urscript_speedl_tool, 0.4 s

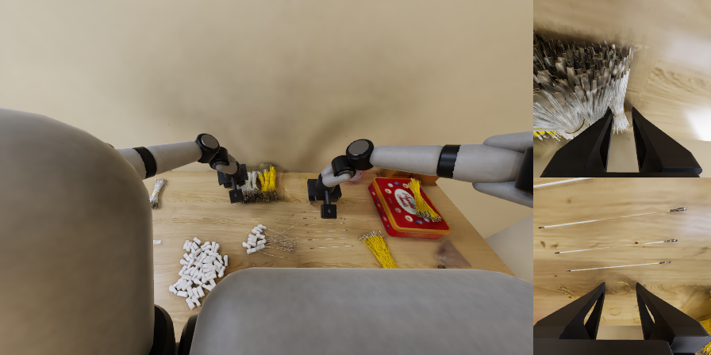R 188 531 394, 1 99 11, -100 0 5, 47. L -122 530 470, -4 97 24, -97 2 -23, 28. Base. Camera 543, 0 72 70, 100 0 0

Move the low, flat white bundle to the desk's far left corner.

speedl(in_tool([0.000, 0.003, -0.012, 0.02, 0.01, -0.03]), a=5) # right
rq_move(133) # right
speedl(in_tool([-0.001, -0.001, 0.001, -0.02, -0.01, 0.00]), a=5) # left
rq_move(191) # left
set_base([-0.001, 0.000, 0.002])
